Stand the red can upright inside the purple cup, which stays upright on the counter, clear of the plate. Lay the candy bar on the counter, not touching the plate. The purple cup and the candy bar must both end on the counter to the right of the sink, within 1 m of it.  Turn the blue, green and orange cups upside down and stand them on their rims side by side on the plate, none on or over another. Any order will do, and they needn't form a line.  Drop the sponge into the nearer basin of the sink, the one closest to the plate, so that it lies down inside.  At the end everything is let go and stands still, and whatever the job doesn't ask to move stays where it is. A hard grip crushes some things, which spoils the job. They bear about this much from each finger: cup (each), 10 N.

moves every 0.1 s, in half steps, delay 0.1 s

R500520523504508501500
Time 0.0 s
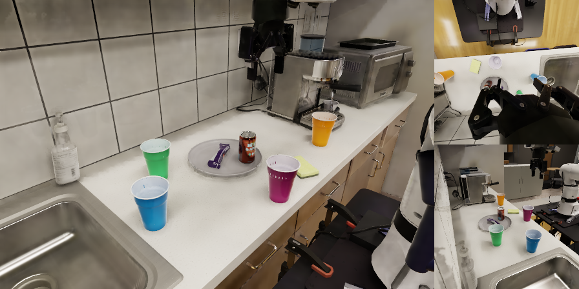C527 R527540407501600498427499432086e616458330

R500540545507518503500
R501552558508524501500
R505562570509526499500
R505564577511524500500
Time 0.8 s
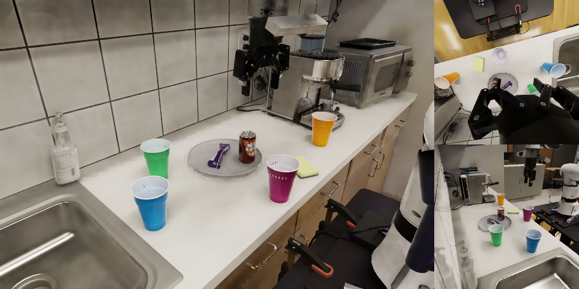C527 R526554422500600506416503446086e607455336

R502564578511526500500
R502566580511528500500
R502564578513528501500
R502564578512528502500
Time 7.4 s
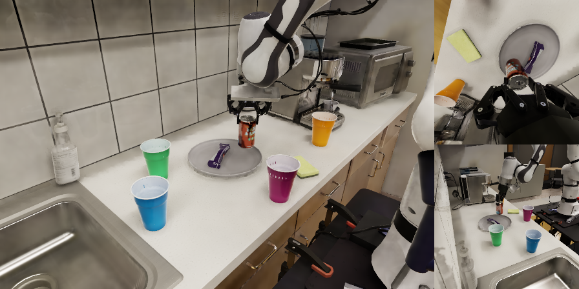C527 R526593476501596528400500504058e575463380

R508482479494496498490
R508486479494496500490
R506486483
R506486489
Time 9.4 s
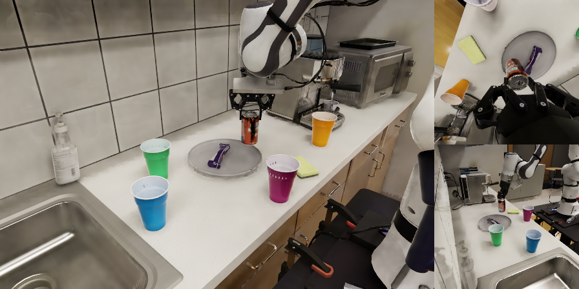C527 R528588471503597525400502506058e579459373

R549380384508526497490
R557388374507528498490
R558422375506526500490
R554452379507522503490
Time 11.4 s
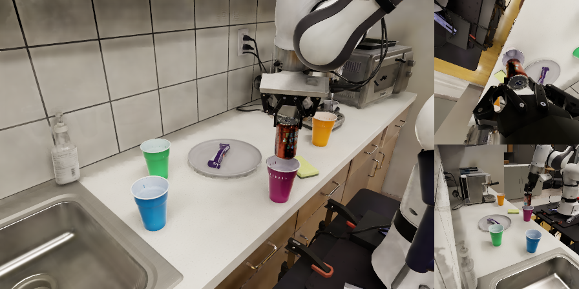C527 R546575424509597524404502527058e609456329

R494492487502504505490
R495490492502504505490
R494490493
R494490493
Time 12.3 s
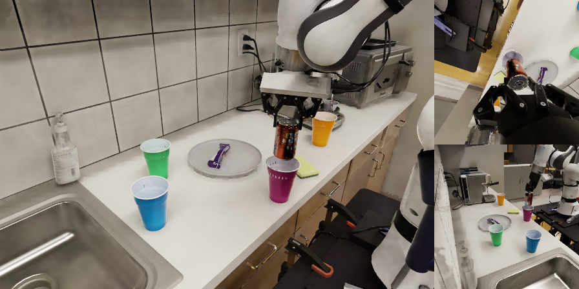C527 R546574422507597525404500528058e612457327

hold
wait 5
R497510501
R496518500
R496546500
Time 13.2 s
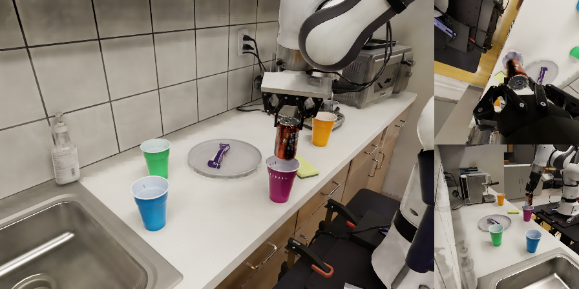C527 R546574422507597525404500529058e612458327

R495570502
R494586504
R495588507
R496576511
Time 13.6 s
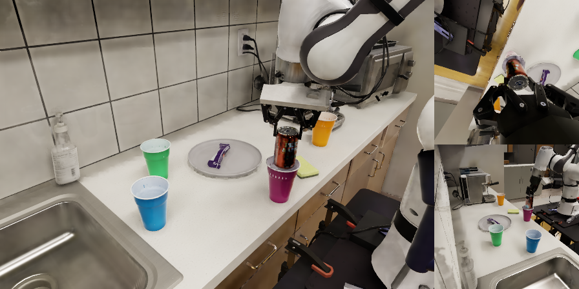C527 R546582420507597524404500529058e609456331

R496564511
R496554511
R496546511
R495540509
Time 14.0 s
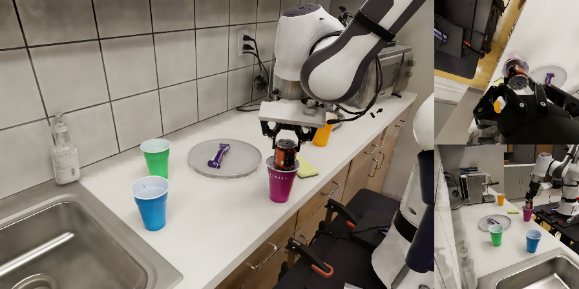C527 R546590421508597524404501529058e601454338

R495530509
R495526507
R495526509
R495526509
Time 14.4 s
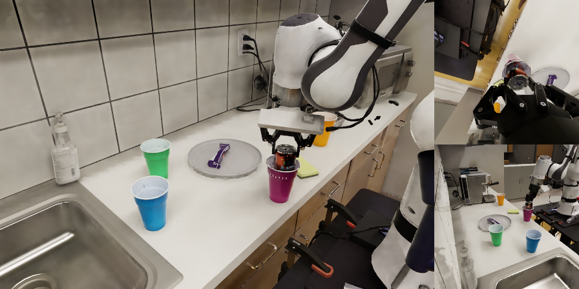C527 R546594421508597524404501529058e598453341

R493528506
R493524506
R493518506
R493512506
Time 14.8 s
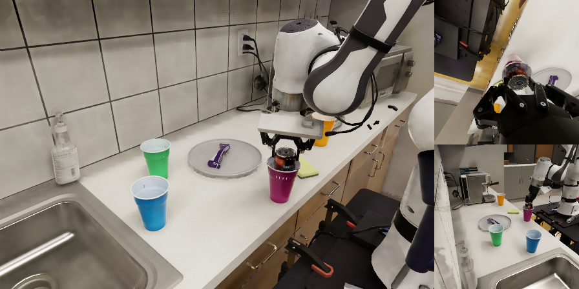C527 R546596421508597524404501529058e596453343

R491510507
R491508507
R491508507
R493508506
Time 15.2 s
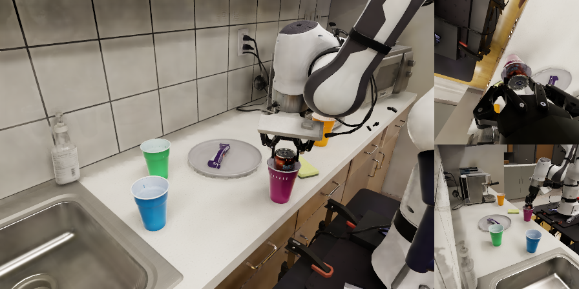C527 R546597421508597525404501529058e595453344

R496506505
R496502505
hold
hold
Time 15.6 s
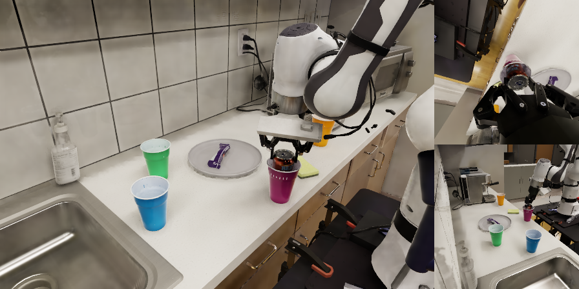C527 R545598422507597525404500528058e594453346

hold
hold
hold
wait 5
R503498499501500498514
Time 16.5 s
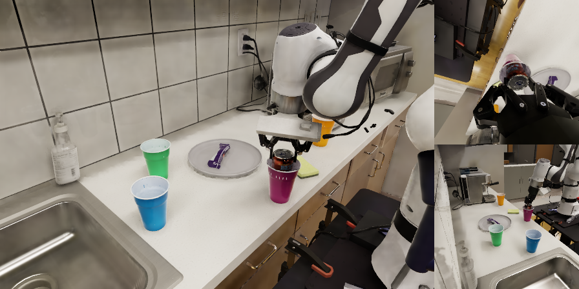C527 R545598422507597525404500528058e593453346

R503498499501500498512
R503498499501500498512
R503500497
R503500497
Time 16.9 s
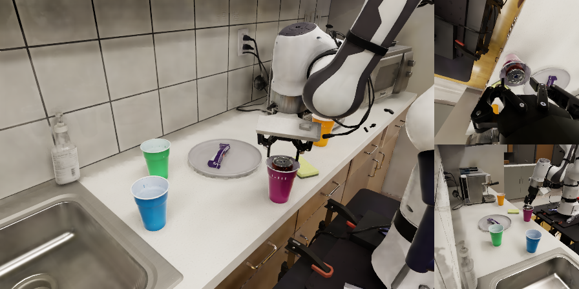C527 R545598422507597525404500528070e593453346

R506502496
R505502498
R505502498
R505500498
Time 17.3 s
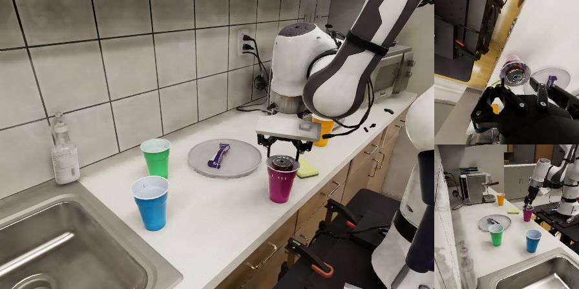C527 R545598422507597525404500528070e593453346

hold
hold
R501476498
R501450498
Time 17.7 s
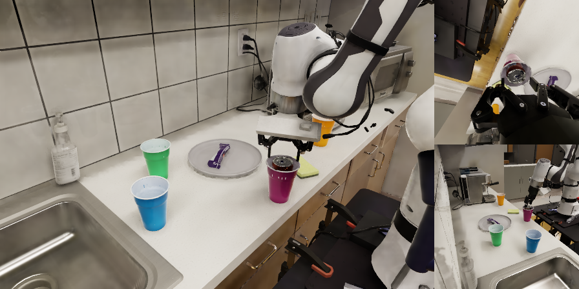C527 R545598422508596525404501528070e594453345

R480446520
R458450542498498499500
R444462562
R450482552494498498500
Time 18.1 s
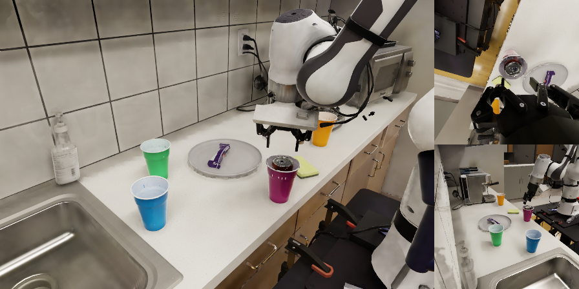C527 R544590425509596527405501530070e596453341

R445502556492496499500
R437516559490496498500
R427524568490496498500
R436526557490496498500
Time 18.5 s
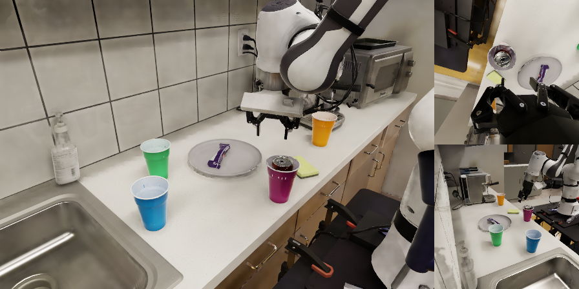C527 R537586434510595528405501531070e593453346

R432534560490496498500
R429538563490498498500
R424540570492500499500
R437538558492500499500
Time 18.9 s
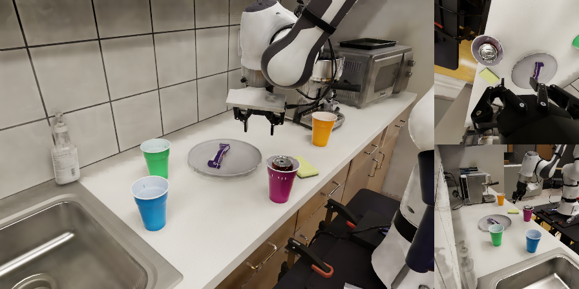C527 R530587442510596527405501530070e587454357

R435548559493502497500
R434554561493504497500
R428560567493506497500
R438554556494504498500
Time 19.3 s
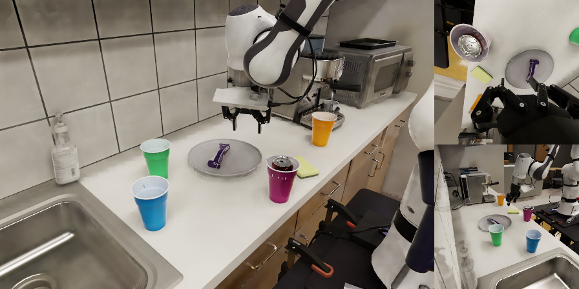C527 R522590450510596526405502531070e580457366

R439560558494506498500
R439566560494506498500
R437568566497506497500
R446562557497506497500
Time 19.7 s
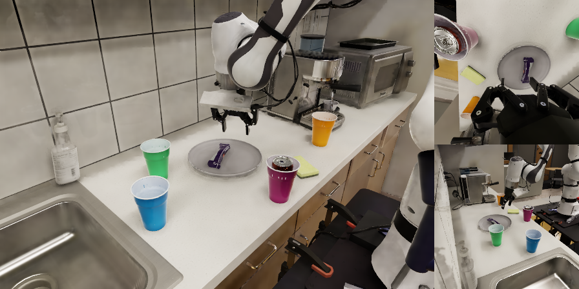C527 R514595458511596524406502534070e574461376

R452560554
R459556551498504499500
R465550547
R471548542500504500500
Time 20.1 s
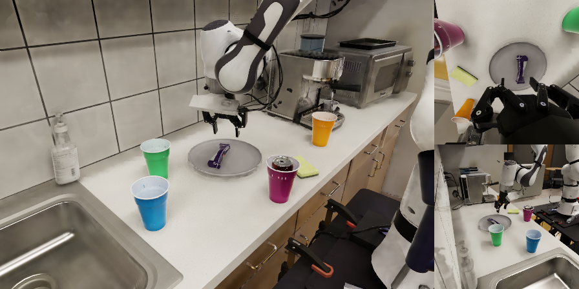C527 R508600464511597523407502536070e568466383

R476544536
R478542530
R480540524
R483538523500502500500
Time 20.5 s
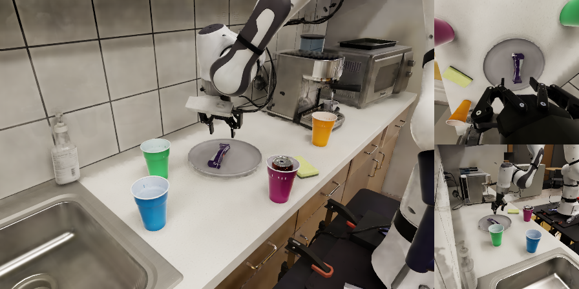C527 R505602468510597524407501537070e566470387

R485538522
R485538522
R487536518
R490534515
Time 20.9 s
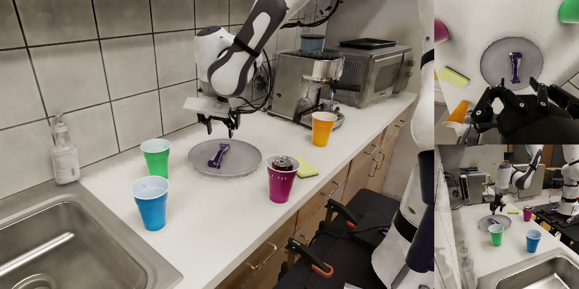C527 R503604471510597524408500538070e564471388

R492532510
R495530509
R495528507
R495528507
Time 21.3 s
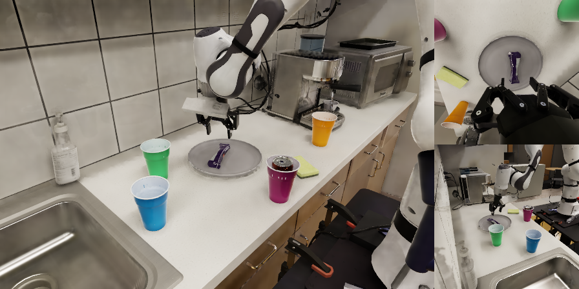C527 R502604471510597524408500538070e563472389

R496526505
R496518505
R496510505
R497502503
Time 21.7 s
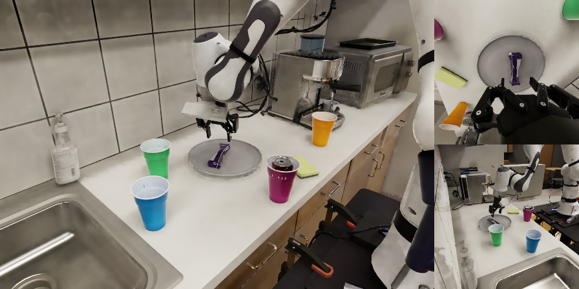C527 R502608472511597523408502538070e562474391

R497496501
R499496497
R500496496
R501496496
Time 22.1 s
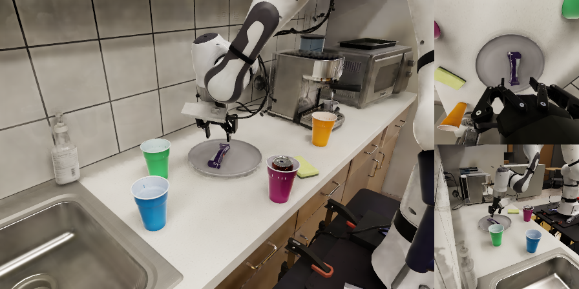C527 R502608473511596524408501538070e561475391

R501498496
R502498494
R502498494
R502498494
R501498496
R505522504500494500500
R506548513500488500500
R508570518500488500500
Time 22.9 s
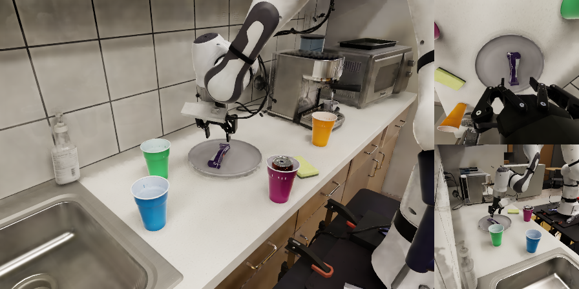C527 R502609473510597524408500538070e561475391

R509584523500488500500
R508582524501490498500
R503572527501492498500
R498554527501492496500
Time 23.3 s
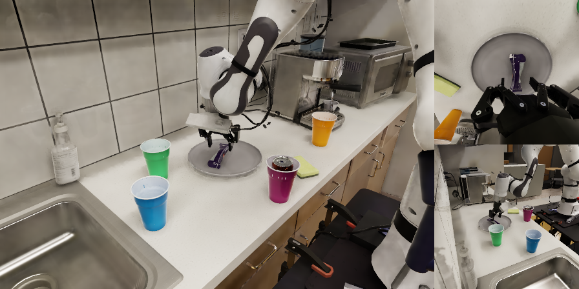C527 R504619473508597523407499536070e559479395

R495540526503492497500
R495530524503492497500
R494524521503494497500
R495518519503494497500
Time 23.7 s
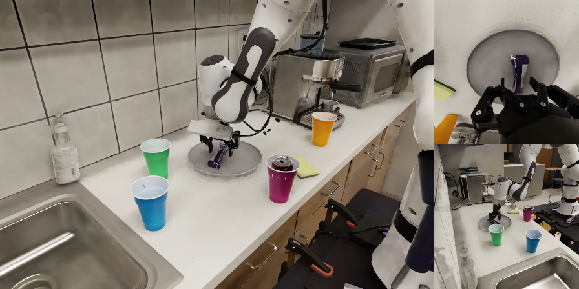C527 R504624475508597523406500535070e557482398

R495516518503494497500
R496514516503494497460
R496512516503494497460
R496512516503494497460
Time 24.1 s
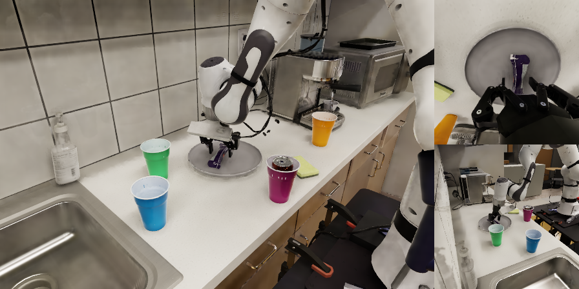C527 R504624475508597523406500535062e557483398

R496510516503496499460
R498510512501496498461
R497508507501498498470
R498504506500498500479
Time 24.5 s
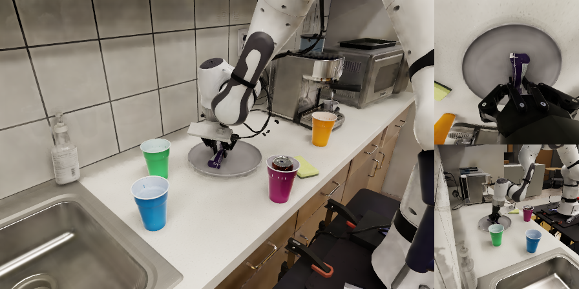C527 R503625477509597524406500533027e556484399

R501502503500500500488
R503502499500500500489
R503502499498500499489
R503502499498500499489
R503502499
R503502499
R503502499
R503502499
R503482497
R503462497
